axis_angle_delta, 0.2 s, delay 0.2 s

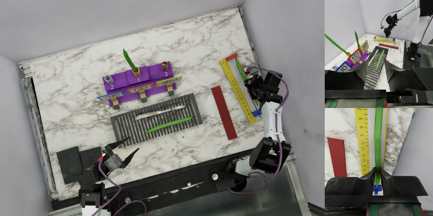R 353 -488 60, 50 1 -87, 21 -97 11, 17. L 245 96 298, 39 -92 0, -92 -39 0, 49. Camera 236 -21 1342, 11 -3 -99, -27 -96 0

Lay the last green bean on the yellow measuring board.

right position: -0.4 0.2 -2.4; rotation: 0.44 0.61 0.66 2.5; gripper: 3.2
left position: 0.0 0.0 0.0; rotation: 0.25 0.91 -0.35 0.1; gripper: 5.0
